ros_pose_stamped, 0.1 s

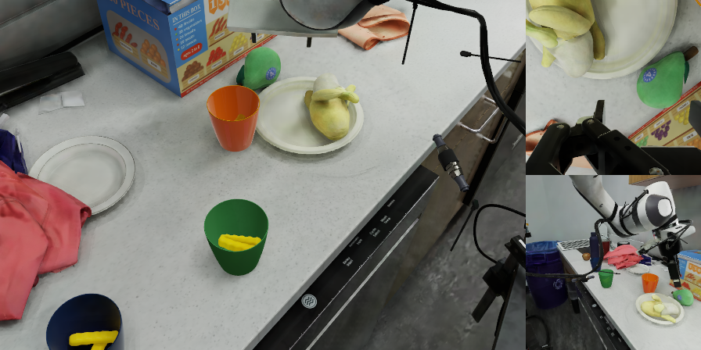R 649 -187 115, 14 -31 -94, 92 38 1, 79. Camera 338 438 612, 31 -57 -76, -88 -48 0
pose: {position: {x: 0.6486, y: -0.1866, z: 0.1145}, orientation: {x: 0.548, y: 0.818, z: -0.090, w: 0.146}}
gripper: {position: 0.0790}

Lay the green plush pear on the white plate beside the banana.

pose: {position: {x: 0.6462, y: -0.1896, z: 0.1106}, orientation: {x: 0.555, y: 0.815, z: -0.094, w: 0.136}}
gripper: {position: 0.0783}
